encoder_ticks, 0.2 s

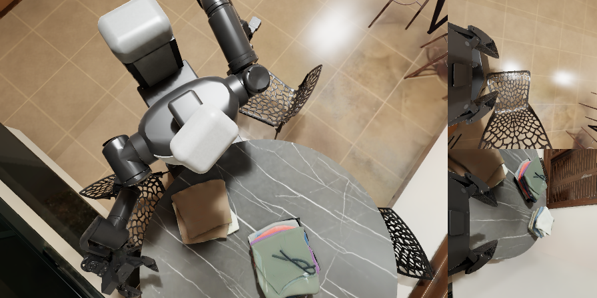R joints 4 -8 -48 -129 29 47 88, 381 -465 223, 79 25 -56, 33 -94 4, 92. L joints 106 3 26 -116 125 0 14, -310 472 49, -10 29 -95, 93 38 2, 92. Camera 240 -35 1203, -15 10 -98, 55 84 0
2098,1960,1504,575,2374,2584,3045,92,3258,2078,2347,726,3465,2047,2209,92

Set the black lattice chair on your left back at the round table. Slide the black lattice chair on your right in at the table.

2130,1965,1494,566,2310,2573,2983,92,3258,2078,2347,726,3466,2047,2209,92
